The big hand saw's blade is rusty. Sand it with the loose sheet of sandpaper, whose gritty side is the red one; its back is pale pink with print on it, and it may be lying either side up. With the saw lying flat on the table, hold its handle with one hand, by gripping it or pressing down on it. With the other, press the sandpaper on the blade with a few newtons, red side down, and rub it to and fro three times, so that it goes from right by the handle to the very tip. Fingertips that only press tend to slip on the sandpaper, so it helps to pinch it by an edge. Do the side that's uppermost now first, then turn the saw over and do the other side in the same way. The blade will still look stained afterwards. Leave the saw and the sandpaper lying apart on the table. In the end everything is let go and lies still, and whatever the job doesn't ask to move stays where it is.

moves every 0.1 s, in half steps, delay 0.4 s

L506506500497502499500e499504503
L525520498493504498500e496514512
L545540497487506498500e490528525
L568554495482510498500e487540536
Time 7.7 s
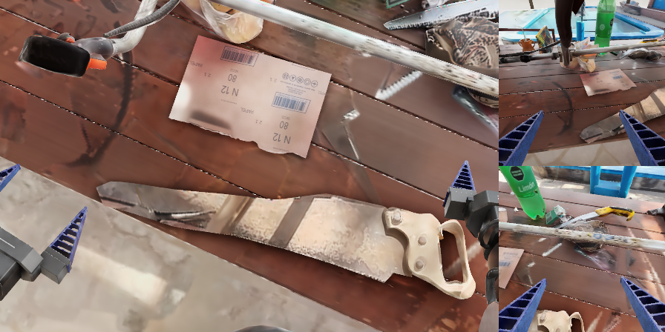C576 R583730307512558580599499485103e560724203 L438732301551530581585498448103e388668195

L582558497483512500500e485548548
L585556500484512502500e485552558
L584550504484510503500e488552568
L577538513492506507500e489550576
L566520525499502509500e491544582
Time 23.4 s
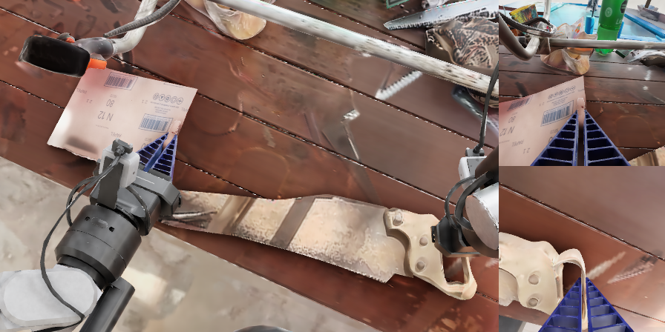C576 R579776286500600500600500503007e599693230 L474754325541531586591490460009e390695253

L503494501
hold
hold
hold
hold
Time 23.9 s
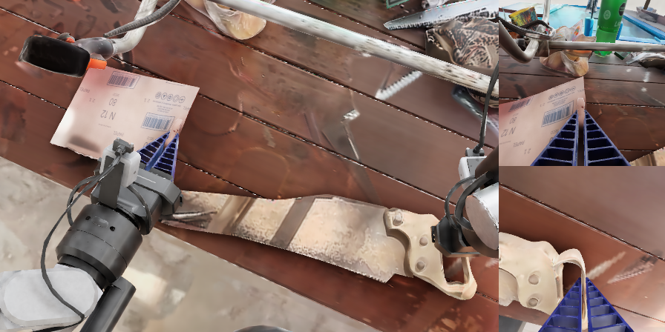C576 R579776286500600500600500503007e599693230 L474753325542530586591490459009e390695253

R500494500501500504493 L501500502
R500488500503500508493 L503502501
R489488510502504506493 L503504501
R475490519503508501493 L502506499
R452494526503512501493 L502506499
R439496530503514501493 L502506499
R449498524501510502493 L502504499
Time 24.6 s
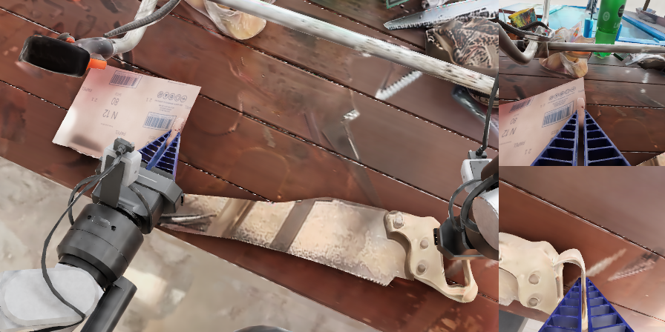C576 R579775285497600500600503502008e600693230 L475753325542529586591489459009e390696254

R452498526500508500493 L502506499
R442498529502512499493 L501506497
R431496533503510501493 L501506497
R437496531500508500493 L513512495498504501493
R435496532500506500493e460494542 L523520494499508503493
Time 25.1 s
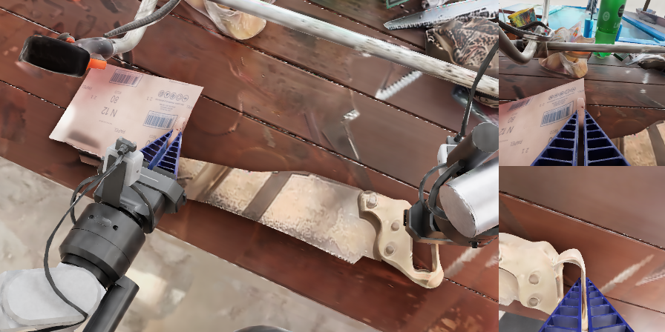C576 R568774290497600501600503492008e594695235 L475753326542529586591489459009e391696254

R452496526e475490530 L519516493499508503493
R471498519502502499493 L535524490497508503493
R476498515 L554534485497508503493
R479496512 L546526486496506501493
R491502510501500497493 L542528487
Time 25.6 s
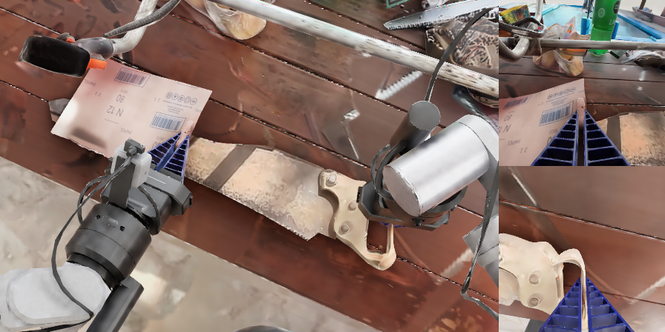C576 R552774297497600500599503484008e584696244 L478755325545529584589489456009e392698254

R498508505501500496493 L551532488497498503493
R497508503499500496493 L554532485498496505493
R499504504e498488511 L533518492
R499500504e503486509 L523522492498502501493
R503500503 L517528494
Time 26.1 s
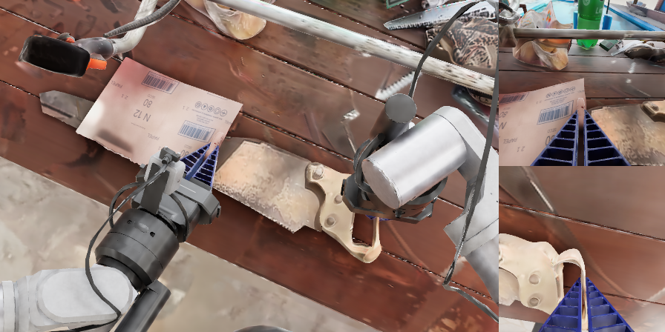C576 R548775299498600500598502482008e581696247 L490761322547532582588490453009e399705255

R503500503 L520528491499504503493
R501500504 L516524492
R501500504 L514518493500504500493
L509512495
L503512497
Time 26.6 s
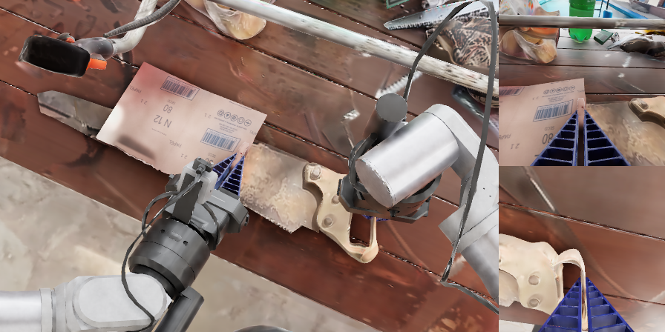C576 R547776299499600500598501482007e580695249 L498767320547534582588491454009e407712254

L501514497
L503516497
L503516497
Re506490504 L503514497
Re506488504 L501514497
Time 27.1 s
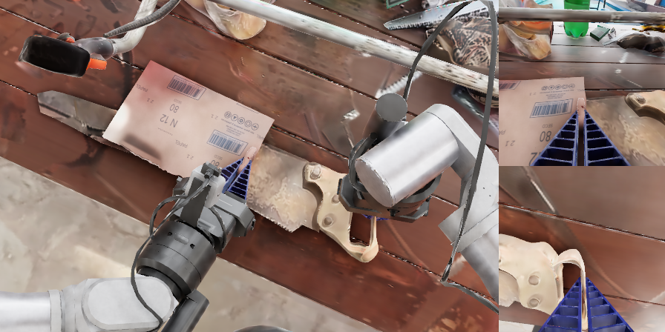C576 R547776299499600500598501482007e580694249 L500770319548533581587491452009e409713254

L501510497
L501506496
L501504496
L501504496
L501504497
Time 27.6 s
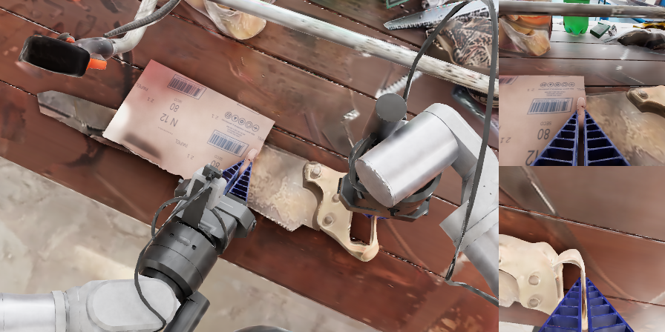C576 R547776299500600500598500482007e581693250 L500773319548533581587491452009e410714254

L501504497
L501504497
L501504497
L501504497
hold
hold
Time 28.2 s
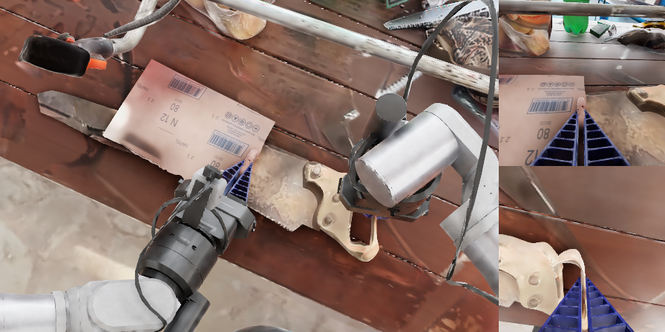C576 R547776299500600500598500482007e581693250 L501773319548533581587491452009e410714254

hold
L499504498
L499508498
L499508498
L499506498
L499506496
L497506497
L497506497
L497506497
L497506497
L497506497
L497506497
L497506497
L497506497
L497506497
L497506497
L506506494499504503493
L514504491499506503493
L534504482498512501493
L551502476498516501493
L556502474498518501493
L555502476498518501493
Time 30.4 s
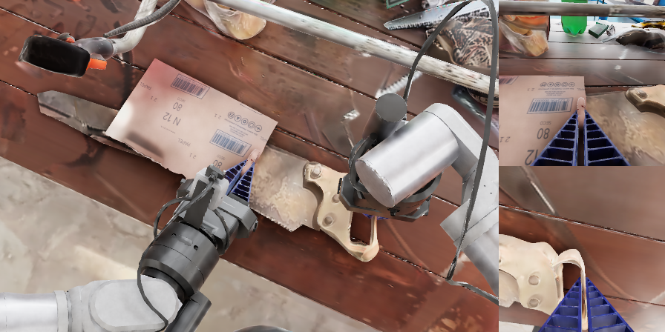C576 R547776299500600500598500482007e581693250 L502773319549533581587492451009e411714254

L538502482498512501493
L523502488500508500493
L503504497500502500493
L488504502498496501493
L462506511498488501493
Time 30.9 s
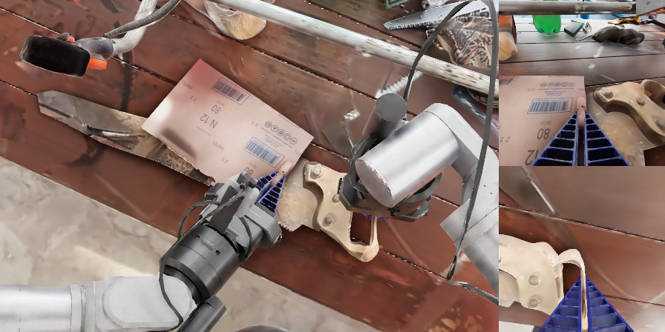C576 R547776299500600500598500482007e581693250 L515773314560534572579491439009e414715257

L440506517501482502493
L424508525501478502493
L416508527498476501493
L411508529499474503493
L412508527499474503493
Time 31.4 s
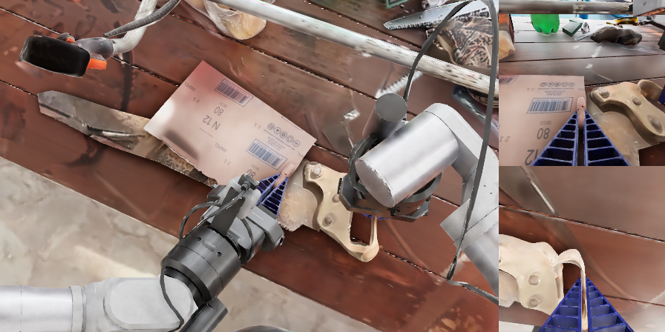C576 R547776299500600500598500482007e581693250 L512773314558534574580491441009e414715256

L412510527499474503493
L413510529501474502493
L412510527499474503493e483496476
L408510528499474503493
L408510528499474503493
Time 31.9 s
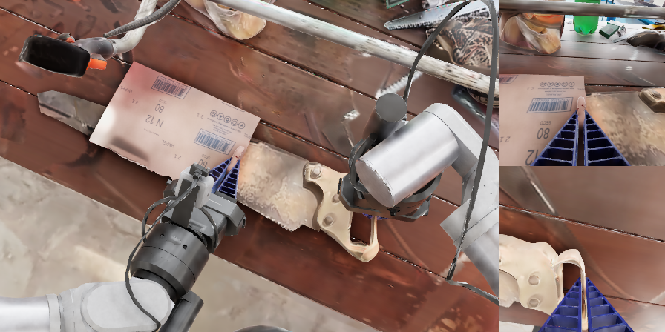C576 R547776299500600500598500482007e581693250 L492773322540533585591490460009e408713252

L410512528499474503493
L410512528499474503493
L410512528499474503493
L410512528499474503493
L410512528497474503493
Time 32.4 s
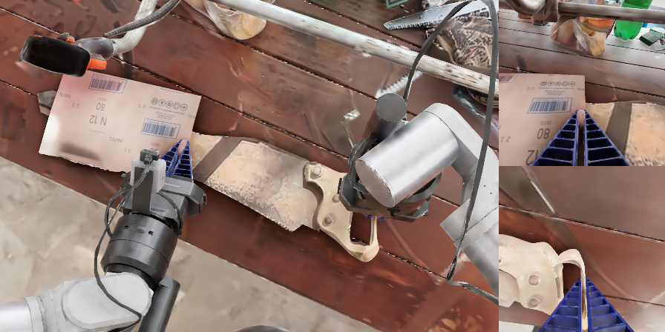C576 R547776299500600500598500482007e581693250 L474774329524533591597490478009e405712248

L409512526497474503493
L409512526499474503493
L411512525499474503493
L412512527497474503493
L412512527498474501493
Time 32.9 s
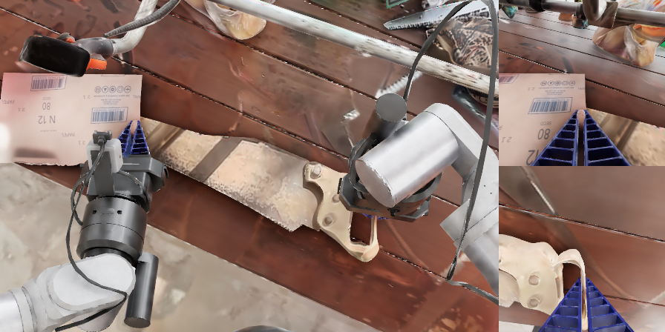C576 R547776299500600500598500482007e581693250 L455774336504533594599490499009e403711248

L412512527498474501493
L421512522497476503493
L429512516498478501493
L450510509498486501493
L465510504498490501493
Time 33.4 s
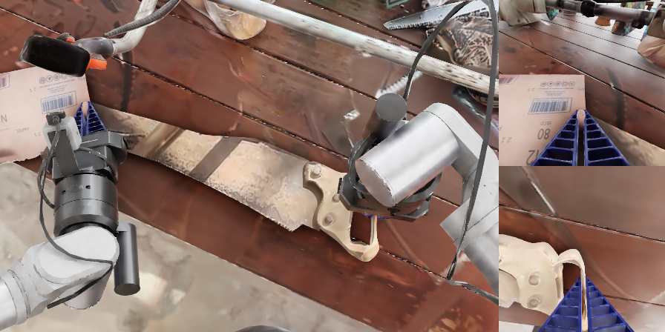C576 R547776299500600500598500482007e581693250 L435775344484533593597490520009e403711249

L480508498498494501493e504504492
L490508495
L494508494
L494508494
L494508494
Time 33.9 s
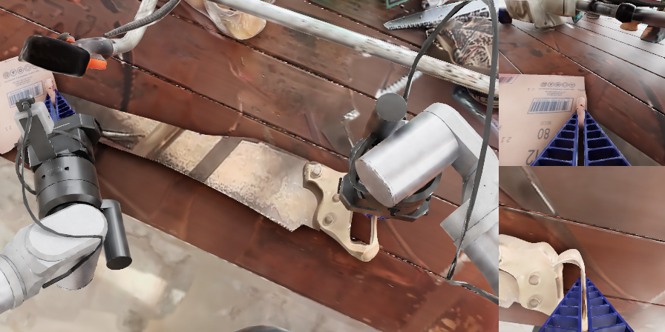C576 R547776299500600500598500482007e581693250 L423776349472533590594491532009e403711250

L494508494
L494508494
L494508494
L494508494
L494508494
L494508494
L494508494
L494508494
L505506490498502501493
L516504484498506501493
L542504475497512499493
L563502467497518499493
L581502459497524499493
L590502453497528499493
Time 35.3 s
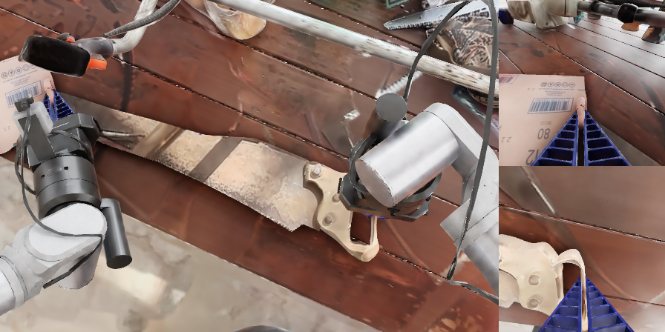C576 R547776299500600500598500482007e581693250 L423776348472533590594491532009e404711249

L594502454497530499493
L593500457497530499493
L594500458497530499493
L595502458497528499493
L596502460497528499493
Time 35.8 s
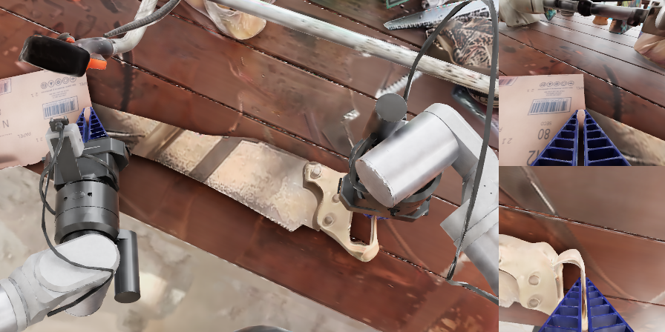C576 R547776299500600500598500482007e581693250 L440775340489533594599491514009e402711246

L598500459497530499493
L598502459497530499493
L598502459497530499493
L598502459497530499493
L596502460497530499493
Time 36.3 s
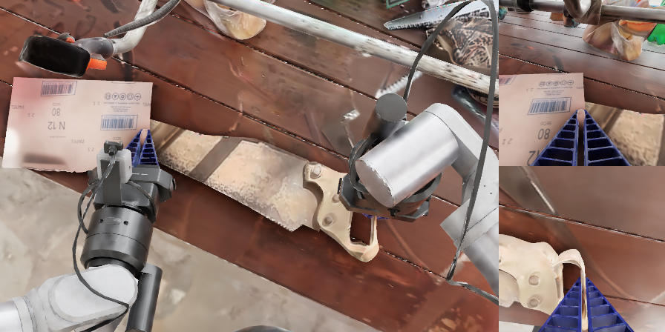C576 R547776299500600500598500482007e581693250 L465774330516533593599492486009e404712246

L596502460497528499493
L596502460497528499493e521512505
L595502462497530499493
L590502466498528501493
L579502470499524503493
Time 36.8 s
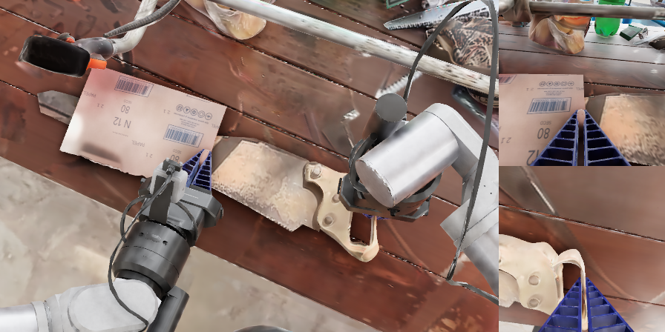C576 R547776299500600500598500482007e581693250 L490773322539533586592492462009e407714249

L571502473498522501493
L546502481500516500493
L530502487500510500493
L513504493
L503504497
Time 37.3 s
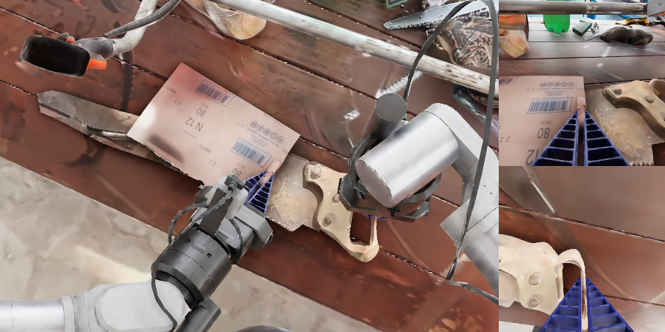C576 R547776299500600500598500482007e581693250 L510773314557534575581491443009e412716252

hold
hold
hold
hold
hold
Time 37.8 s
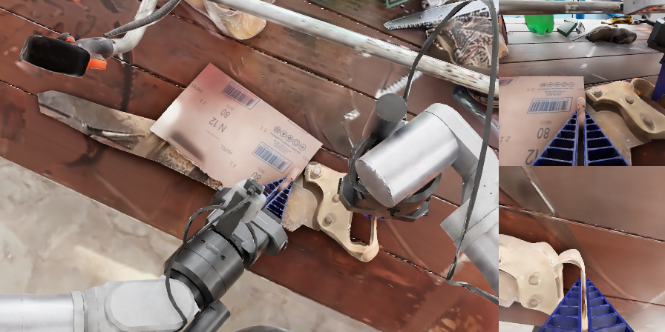C576 R547776299500600500598500482007e581693250 L516773312561533572578491438009e414716254

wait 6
L490504501498498501493
L480506505498494501493
L454508514501486502493
L428508523501478502493
L407510531499472503493
L399510533499470503493
L396510535499470503493
L395510533499470503493
L395510533499468503493
L395510533499468503493
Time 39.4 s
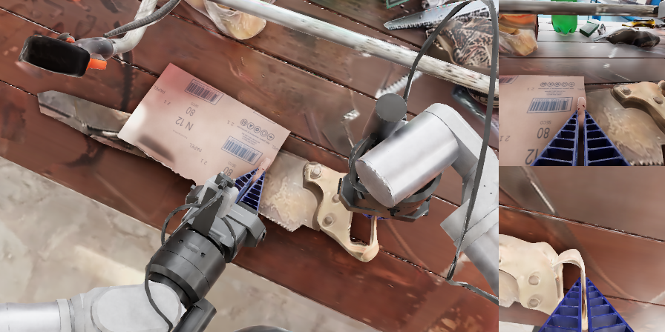C576 R547776299500600500598500482007e581693250 L501773318548533581587490452009e410715250

L395512533499470503493
L393512534499470503493
L393512534499470503493
L395512533499468503493
L395512533497468503493
